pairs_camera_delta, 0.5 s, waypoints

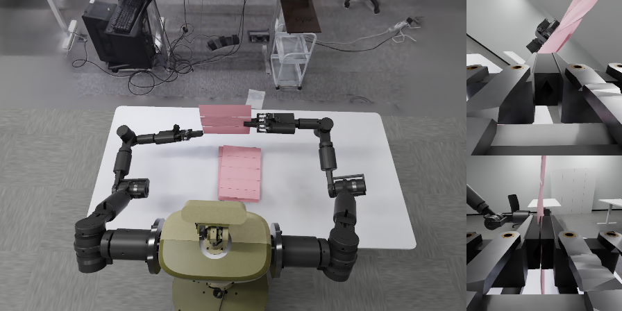R 59 -140 1181, -100 -2 0, 2 -88 48, 1. L -156 -101 1270, 98 -8 -19, -14 39 -91, 0. Camera 1379, 2 -46 -89

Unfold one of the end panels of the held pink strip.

R: position x=+0 y=+0 z=-1 rotation rx=+0.3 ry=+0.0 rz=+0.4 grip=-1 | L: position x=+11 y=+0 z=+7 rotation rx=+3.7 ry=+3.9 rz=-2.5
